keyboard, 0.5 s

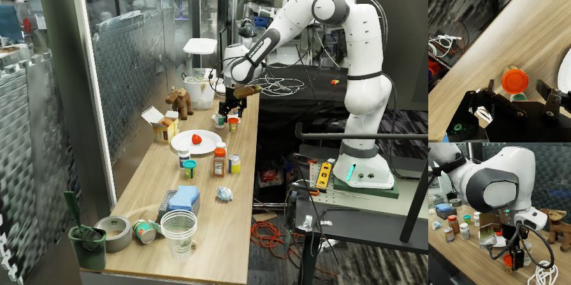R 86 715 1530, 1 100 -1, -79 0 -61, 79. Camera 769, 0 48 88, 100 0 0

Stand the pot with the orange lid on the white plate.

> d1 f5
